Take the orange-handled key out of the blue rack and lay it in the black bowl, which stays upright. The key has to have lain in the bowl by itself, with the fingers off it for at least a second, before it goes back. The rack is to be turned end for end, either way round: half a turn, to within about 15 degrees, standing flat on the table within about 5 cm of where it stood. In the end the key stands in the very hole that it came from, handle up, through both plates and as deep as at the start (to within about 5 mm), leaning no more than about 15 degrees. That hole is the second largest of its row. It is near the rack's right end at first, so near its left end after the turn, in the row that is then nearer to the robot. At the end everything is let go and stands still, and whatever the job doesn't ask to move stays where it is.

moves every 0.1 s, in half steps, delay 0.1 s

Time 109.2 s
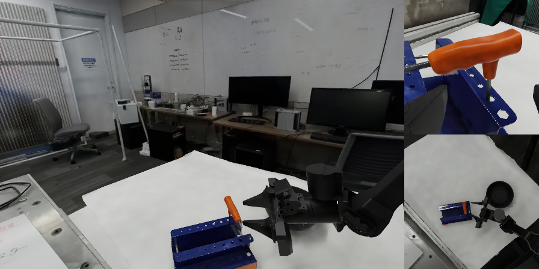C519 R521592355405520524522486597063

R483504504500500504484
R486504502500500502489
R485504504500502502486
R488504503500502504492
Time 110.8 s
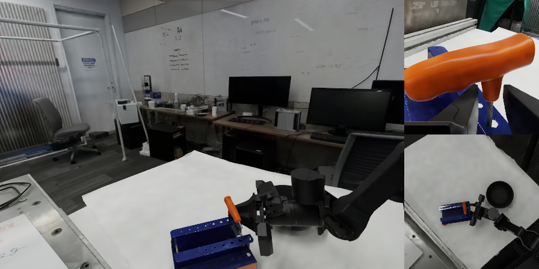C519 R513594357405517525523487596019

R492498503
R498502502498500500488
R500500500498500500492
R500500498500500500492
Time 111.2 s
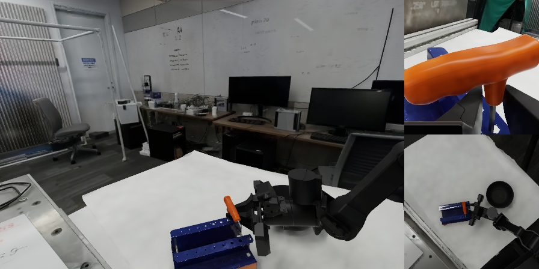C519 R512594357405517525523487596011

R500502500500500498495
R500500500500500498495
hold
hold
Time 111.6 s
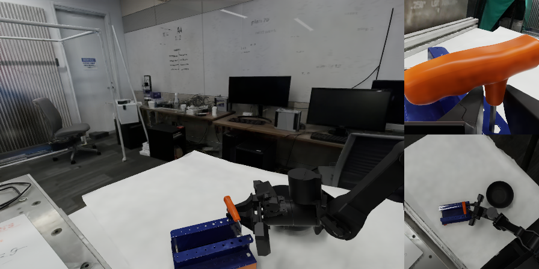C519 R512594357405517525523487596011

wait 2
R500478496
R503452492
R504432486
R504418486
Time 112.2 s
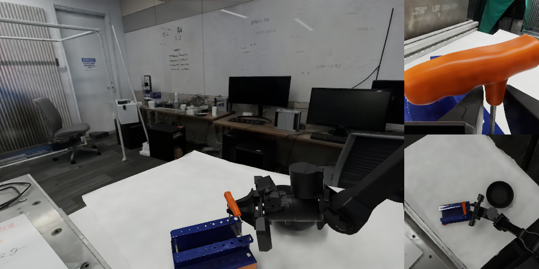C519 R513587356405518525523487596011

R503418488
R504422486
R501436490
R501452492
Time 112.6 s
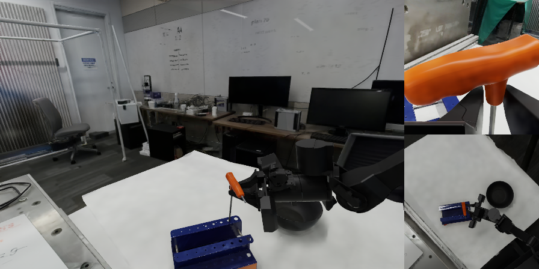C519 R513572353405518525523487596011

R515460506505504490490
R528464517510508479490
R538464522513510471490
R542466525513510469490
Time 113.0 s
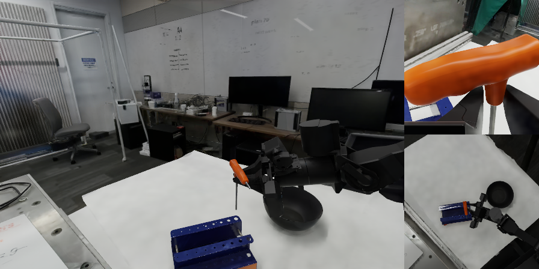C519 R519564356410530531525477594011

R546466525513510469490
R547464527513510469490
R529478515506506483490
R510490505
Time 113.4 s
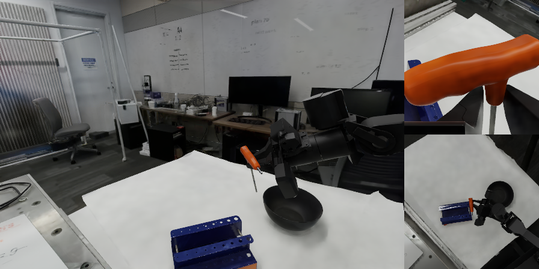C519 R527559361418542539525466591011

hold
hold
hold
hold
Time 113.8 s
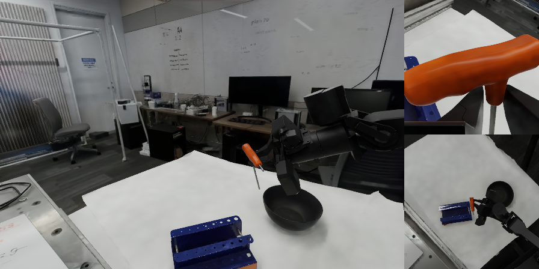C519 R527559361418542538525467591011

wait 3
R501506506502500496490
R508524517506502485490
R517546530511502469490
R531570544515502451490
R545584551517502439490
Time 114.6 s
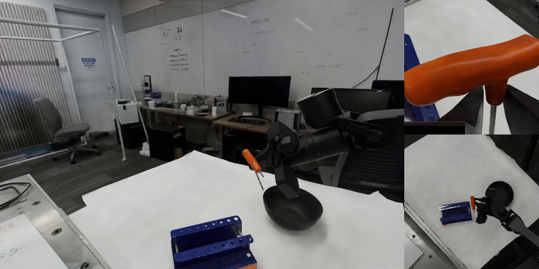C519 R532570367430558542516455588011

R557594550516496429490
R568592544514490425490
R578586537510486423490
R581576531504482424490
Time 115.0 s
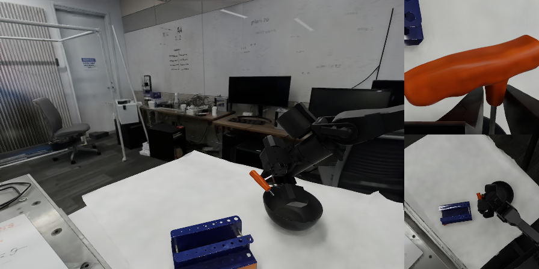C519 R547588375464582544483448584011

R578560523502478430490
R571546516498478441490
R555532510497482455490
R532518505497490474490
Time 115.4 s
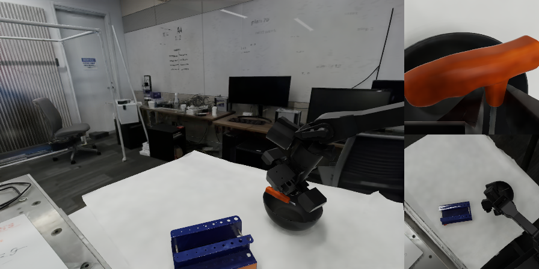C519 R559595378489591539455460580011

R514506502499496490490
R504502500
hold
hold
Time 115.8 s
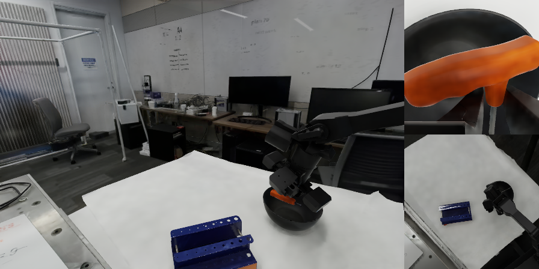C519 R561596378492592538453463580011

hold
R502508502
R502518502
R502522500500500498490
R502522500
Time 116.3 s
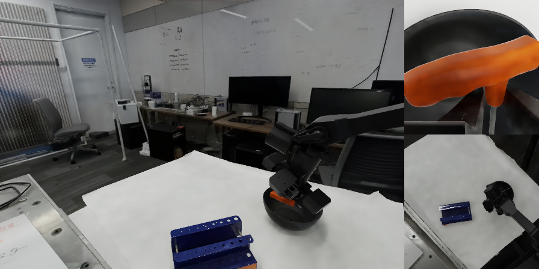C519 R561599379492592539453463580011

R500520502
R502518502
R500514502
R502512502502500498490
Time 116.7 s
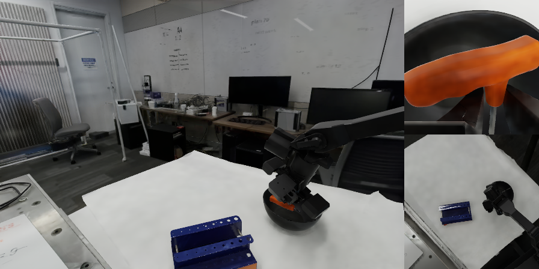C519 R561602379492592539453463580011

R502512500
R500512498
R498510500
R498510500
